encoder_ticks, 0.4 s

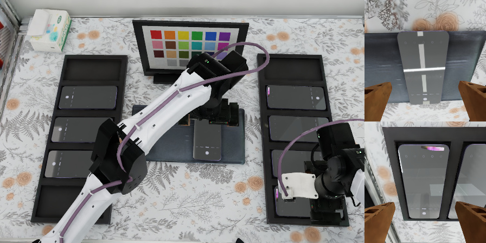R joints 4 70 40 -61 0 -86, 172 -295 66, -1 0 -100, 100 -2 -1, 88. L joints -44 150 146 -83 0 -41, 366 -47 57, 3 -3 -100, -3 -100 3, 97. Camera -6 -3 863, 42 3 -91, 2 -100 -2
2095,2847,2508,1360,2047,1075,88,1545,3758,3709,1102,2044,1576,97

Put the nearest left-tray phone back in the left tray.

2095,2847,2508,1360,2047,1075,89,1536,3760,3674,1123,2035,1562,98
